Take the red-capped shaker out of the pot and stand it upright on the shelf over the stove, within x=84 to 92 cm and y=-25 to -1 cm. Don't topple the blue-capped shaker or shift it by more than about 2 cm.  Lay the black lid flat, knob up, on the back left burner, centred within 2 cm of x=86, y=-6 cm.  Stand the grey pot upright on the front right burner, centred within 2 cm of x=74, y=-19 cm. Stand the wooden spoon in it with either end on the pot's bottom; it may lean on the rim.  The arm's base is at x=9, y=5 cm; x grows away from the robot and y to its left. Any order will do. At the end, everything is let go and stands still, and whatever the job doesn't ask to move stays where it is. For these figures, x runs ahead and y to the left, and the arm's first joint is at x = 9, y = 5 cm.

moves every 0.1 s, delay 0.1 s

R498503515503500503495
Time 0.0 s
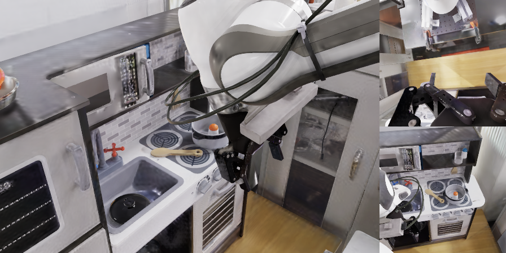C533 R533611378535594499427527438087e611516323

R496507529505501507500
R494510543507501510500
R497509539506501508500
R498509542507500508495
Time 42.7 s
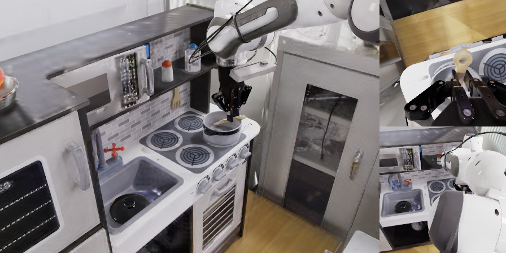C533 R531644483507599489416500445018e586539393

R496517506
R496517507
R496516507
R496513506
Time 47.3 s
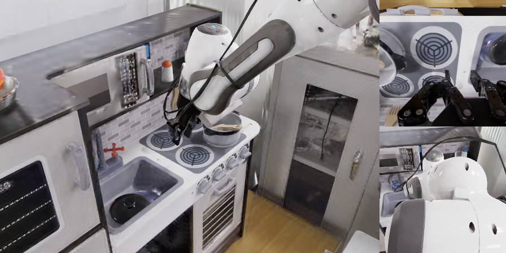C533 R491646458477595519435499424042e582528377

R479504473506492506500
R477505472505493506506
R475506473506493508506
R470507471506492509500
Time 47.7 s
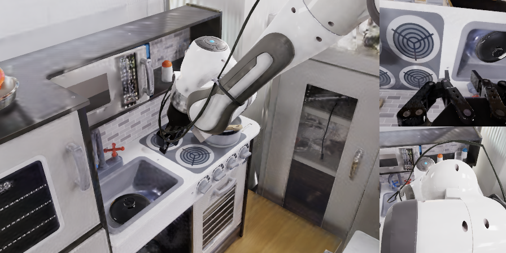C533 R481647451468592523441500419046e580528376

R477508476505494507500
R476510476504494507500
R473511477505493508500
R469511475505493509500
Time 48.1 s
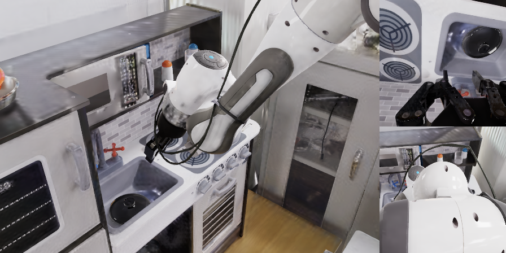C533 R473648443459588526447500415048e577529376

R475511479504494507500
R477511481503495507505
R481509485502495506505
R483508487502496506500
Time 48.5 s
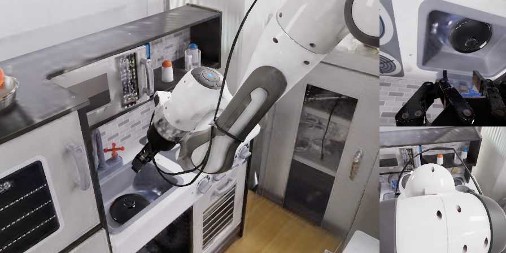C533 R464650436451583527453500412051e571531375

R486508489502496505500
R488508491502497504500
R491507492501498503500
R492506494501498502500
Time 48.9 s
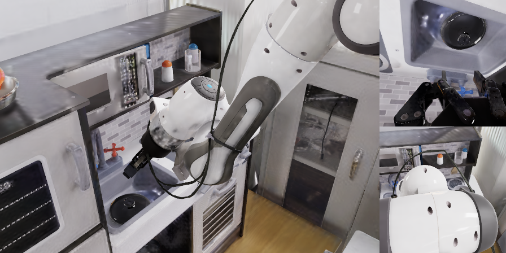C533 R459651433445580526457500410053e568533375

R493506495501498502500
R493505496501498502500
R493506496501498503500
R494506497
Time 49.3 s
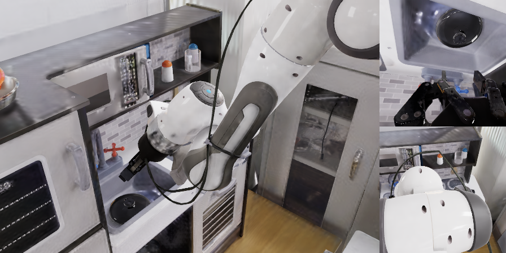C533 R457651431443578526458500409053e566533375

R497506499
R499506501
R500505502
R500504502
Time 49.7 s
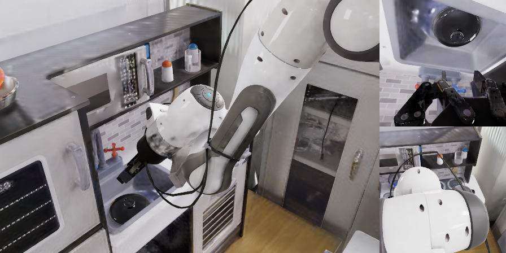C533 R456651430442577526459500409053e565534375

R500504502
R499504501
R499503501
R499502501
